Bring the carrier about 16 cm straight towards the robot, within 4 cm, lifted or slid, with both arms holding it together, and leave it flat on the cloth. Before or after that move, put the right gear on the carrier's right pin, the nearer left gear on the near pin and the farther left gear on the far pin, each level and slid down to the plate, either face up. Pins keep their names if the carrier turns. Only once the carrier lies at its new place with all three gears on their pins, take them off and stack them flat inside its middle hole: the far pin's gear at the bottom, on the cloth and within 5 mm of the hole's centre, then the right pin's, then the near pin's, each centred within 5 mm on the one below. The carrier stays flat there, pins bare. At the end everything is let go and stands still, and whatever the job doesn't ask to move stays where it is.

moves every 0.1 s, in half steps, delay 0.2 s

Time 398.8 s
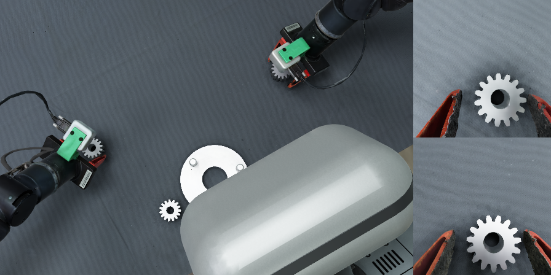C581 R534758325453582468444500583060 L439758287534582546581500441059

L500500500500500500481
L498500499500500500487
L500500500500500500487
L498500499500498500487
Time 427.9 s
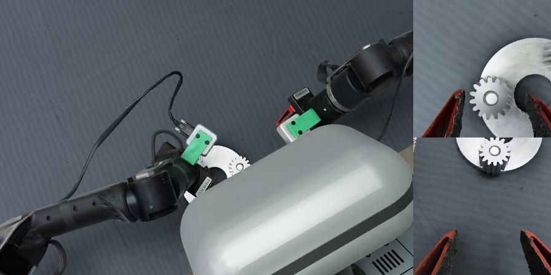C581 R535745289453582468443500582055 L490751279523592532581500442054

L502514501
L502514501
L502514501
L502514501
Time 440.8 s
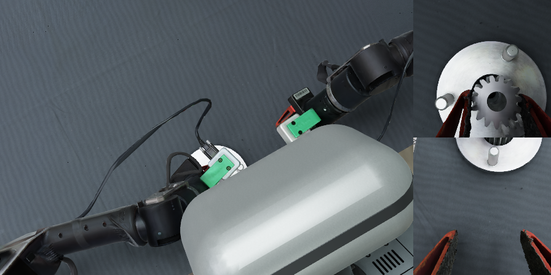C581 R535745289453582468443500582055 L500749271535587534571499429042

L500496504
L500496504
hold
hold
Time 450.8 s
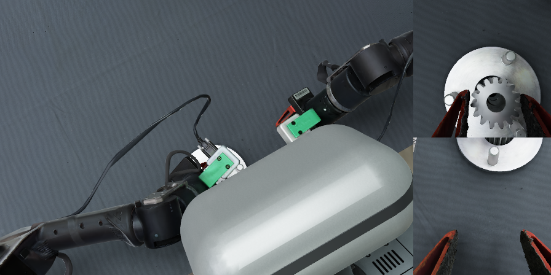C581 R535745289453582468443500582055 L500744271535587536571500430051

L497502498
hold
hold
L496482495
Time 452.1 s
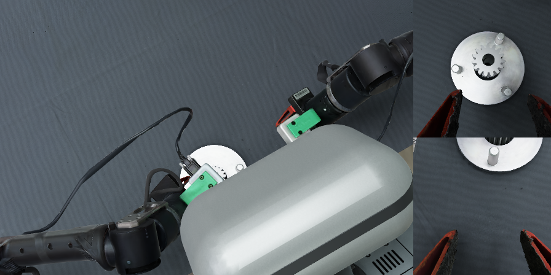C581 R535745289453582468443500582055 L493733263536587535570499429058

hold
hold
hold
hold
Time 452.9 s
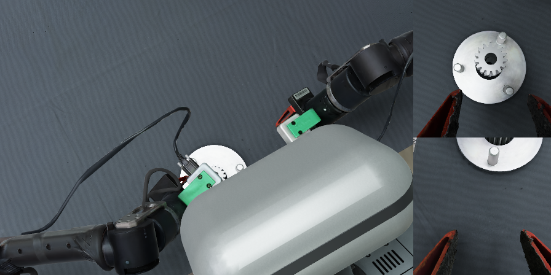C581 R535745289453582468443500582055 L492733263536587535571500429058

hold
hold
hold
hold
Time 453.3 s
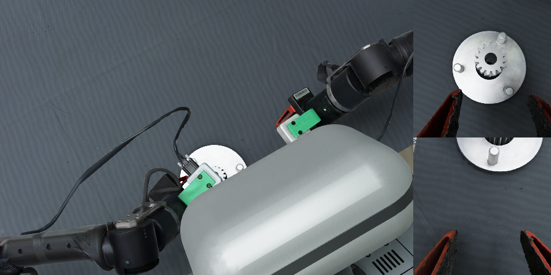C581 R535745289453582468443500582055 L492733263536587535571500429058

done
